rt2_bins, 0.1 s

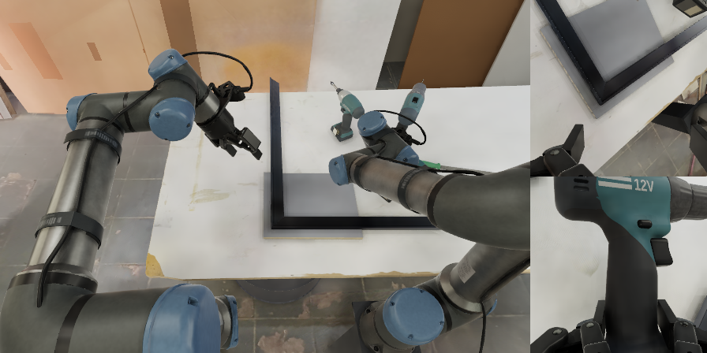R 464 -417 87, 0 -47 -88, -80 -53 28, 46. L 383 66 338, -8 -48 -87, -50 -74 45, 88. Camera -142 26 997, 57 -1 -82, -3 -100 -2

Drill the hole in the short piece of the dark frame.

0 127 128 113 128 127 129 235 128 128 128 128 128 128 0
